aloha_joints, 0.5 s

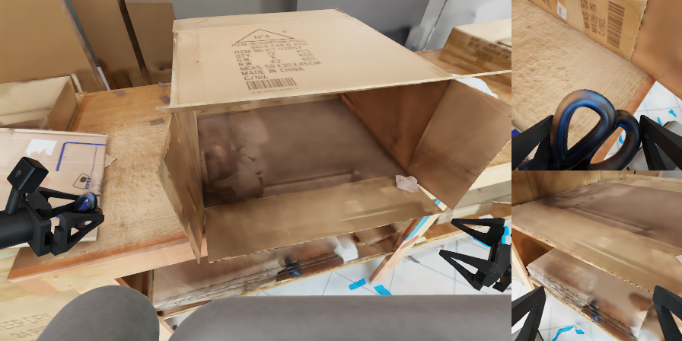R joints 10 108 -50 -106 64 -69 -35, 320 -329 83, 65 74 -21, 75 -66 0, 89. L joints 47 36 76 -139 33 36 -77, 347 382 150, 68 -51 -53, -60 -80 0, 70. Torso joints 708. Base. Camera 64 59 541, 70 1 -71, 0 -100 -1
[0.816, 0.636, 1.326, -2.421, 0.584, 0.633, -1.347, 0.78, 0.167, 1.876, -0.865, -1.854, 1.117, -1.213, -0.619, 0.99, 0.708, 0.000, 0.000, 0.000]

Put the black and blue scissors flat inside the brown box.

[0.816, 0.636, 1.326, -2.421, 0.584, 0.633, -1.347, 0.72, 0.167, 1.876, -0.865, -1.854, 1.117, -1.213, -0.619, 1.00, 0.708, -0.013, -0.022, 0.028]
